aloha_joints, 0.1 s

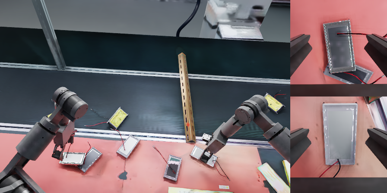R joints 137 -62 -124 -76 55 90 -20, 470 -270 49, 9 16 -98, 89 -46 0, 74. L joints 51 102 -79 -77 1 123 -111, 417 334 80, -9 18 -98, 97 -19 -12, 74. Camera -18 -23 998, 64 3 -77, 7 -100 2
[0.882, 1.776, -1.381, -1.344, 0.021, 2.145, -1.943, 1.00, 2.389, -1.080, -2.171, -1.325, 0.954, 1.566, -0.352, 1.00]

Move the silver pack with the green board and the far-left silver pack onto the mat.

[0.884, 1.847, -1.372, -1.274, 0.119, 2.114, -2.063, 1.00, 2.389, -1.080, -2.171, -1.325, 0.954, 1.566, -0.352, 1.00]
